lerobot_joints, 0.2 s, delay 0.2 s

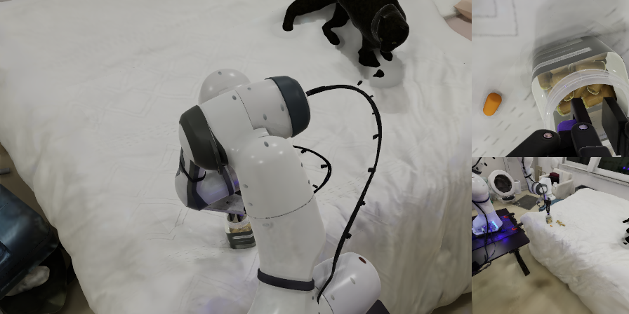R joints 12 31 -20 -129 -5 160 41, 533 -106 102, 2 -20 -98, 67 73 -14, 16. Camera -607 420 1454, 67 -31 -68, -42 -91 0
{"j1.pos": 12.0, "j2.pos": 31.0, "j3.pos": -19.5, "j4.pos": -129.2, "j5.pos": -4.8, "j6.pos": 160.2, "j7.pos": 40.9, "grip.pos": 18}

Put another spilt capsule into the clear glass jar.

{"j1.pos": 10.6, "j2.pos": 25.0, "j3.pos": -19.6, "j4.pos": -127.1, "j5.pos": -5.5, "j6.pos": 152.4, "j7.pos": 36.8, "grip.pos": 27}
